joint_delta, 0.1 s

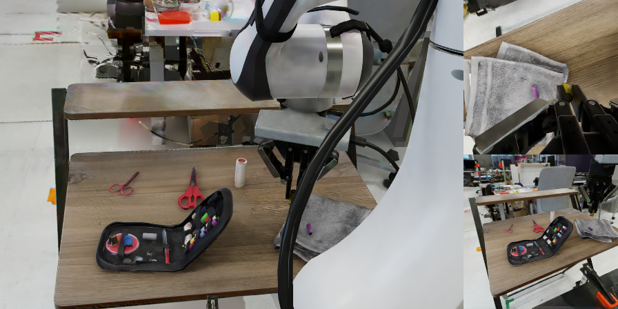R joints -2 12 2 -134 -2 145 20, 508 1 137, -3 -1 -100, 31 95 -2, 11. Camera -254 204 704, 83 -10 -54, -9 -99 5

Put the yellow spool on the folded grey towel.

R476529483501510546480489
